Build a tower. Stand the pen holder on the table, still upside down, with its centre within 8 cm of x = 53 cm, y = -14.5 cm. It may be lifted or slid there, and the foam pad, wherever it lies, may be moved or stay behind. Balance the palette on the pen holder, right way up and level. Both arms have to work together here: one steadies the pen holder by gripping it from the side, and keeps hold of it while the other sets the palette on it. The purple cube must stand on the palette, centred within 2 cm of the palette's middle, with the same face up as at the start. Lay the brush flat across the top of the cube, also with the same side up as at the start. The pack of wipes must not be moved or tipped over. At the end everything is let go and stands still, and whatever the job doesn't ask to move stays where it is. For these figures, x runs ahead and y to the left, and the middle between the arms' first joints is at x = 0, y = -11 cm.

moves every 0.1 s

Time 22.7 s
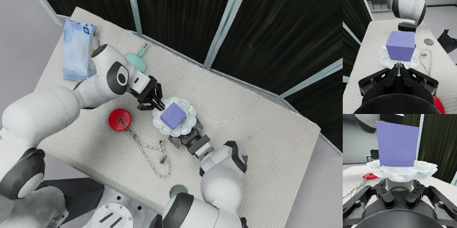C579 R503799304438510578578500563080e521680217 L490782311557572460443500418009e403663257

R500502498 L499499499501500500512
R500502498
R500502498
R500502498
R500502498
R500502498
R500502498
R500502498
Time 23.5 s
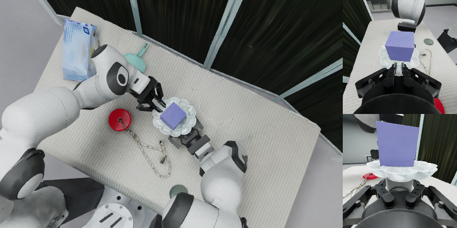C579 R502799304438510578578500563080e521680217 L490782311557572461443501418016e403663257

R500502498
R500502498 L499494500
R500502498 L498489501
R500502498 L494487504501502501500
R500502498 L490486506502504501500
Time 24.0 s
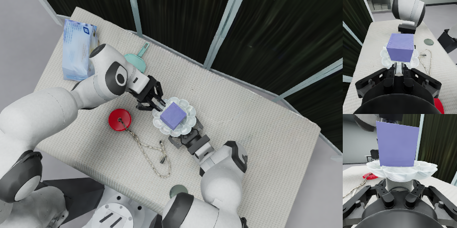C579 R502799304438510578578500563080e521680217 L490779312558572462443503418016e402662256

R500502498 L479488512504510502500
R500502498 L469489517507516503500
R500502498 L464491523509521504500
R500502498 L465493529510524504500
R500502498 L470497536511525504526
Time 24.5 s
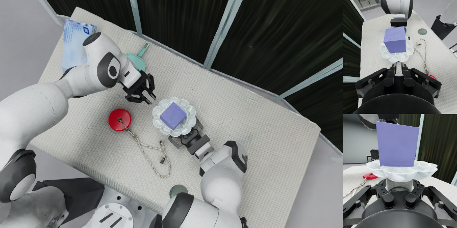C579 R502799304438510578578500563080e521680217 L479776319548579462428511431018e399661256

R500502498 L476501542511526504526
R500502498 L483508547510525505523
R500502498 L488515551509524505515
R500502498 L494518543506519505507
R500502498499500500514 L495520545506520505500
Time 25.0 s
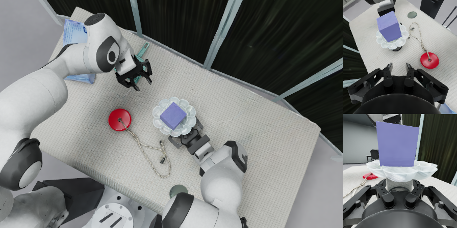C579 R502799304438510578578500563080e521680217 L473776333536586464413517455043e401665262

R500502498 L495521547507521505500
R500502498 L496517540506518505500
L495516543507518505500
R502495502 L493517546508520506500
R503490505 L494514539506517505500
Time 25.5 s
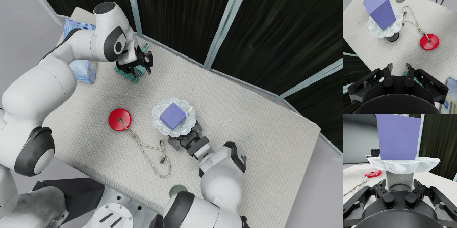C579 R502802302437512577578501563085e521681217 L471780346526592469405519477043e404672269

R503489505 L493516542506518505500
R502489505 L493517546507520506500
R502491504 L493516539506516506500
R505493497e505495493 L493518543507517506500
R509496490e507496492 L493520545508518506500
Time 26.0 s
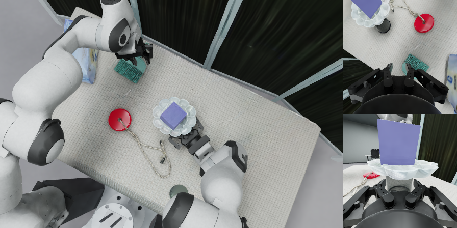C579 R503799303437511577578499563085e521680216 L470783359518595475402518499043e407680275

R509499488 L493518540507516506500
R513500480 L493523542508518506500
R516500473 L493527543509520507500
R521498465 L494529539510521507500
R526496459 L495531536510519506500
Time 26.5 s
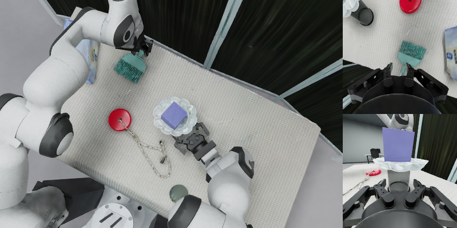C579 R510800297438512577578500563085e524680214 L467789370509598483403513523043e409688280

R528494456 L497531532510518505500
R527488458 L498531527510517505500
R522483462 L498528522510515505500
R516481468 L500525517509513505500
R511481474 L500522514507511505500
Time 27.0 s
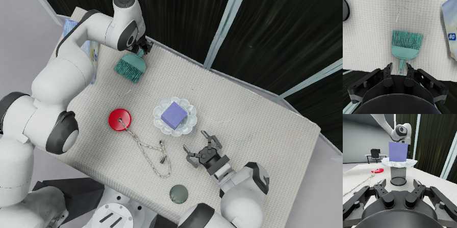C579 R521797284438512578578500562085e528677208 L467797377505600492409508541043e411693282

R506484479 L499519510506509505500
R503485483 L498517509505507504500
R501487486 L498516507505506504500
R501488488 L497515506504505504500
R501489489 L497514505504504504500
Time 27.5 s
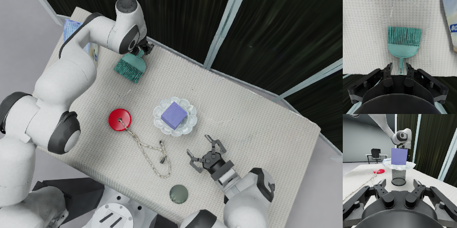C579 R524793279438512578578498562085e528673204 L467800378504600496412505548043e412695282

R501490489 L497514505504504504500
R501490489 L498513505504504504500
R501490489 L497513504503504504500
R500492490 L498512504503503504500
R499494492 L497510504502502504500
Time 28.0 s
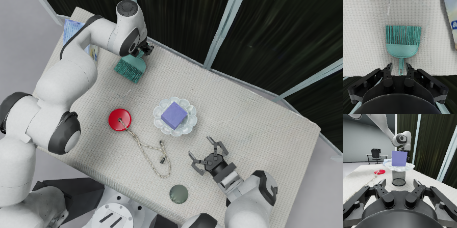C579 R525790277438512578578498562085e527671202 L467802378504600498414504551043e412695282

R498496494 L498509504502502504500
R497497495 L498508505502502504500
R497497495 L498508505502501504500
R498498496 L498508505502501504500
R499498497 L498508505502501503500
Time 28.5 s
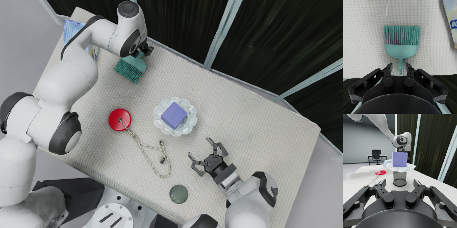C579 R524789276438511577578500563085e527671201 L466803378502600499415502552043e412695282

R500499498 L500506505
L501503504
L501500504
L501498503
L500498502
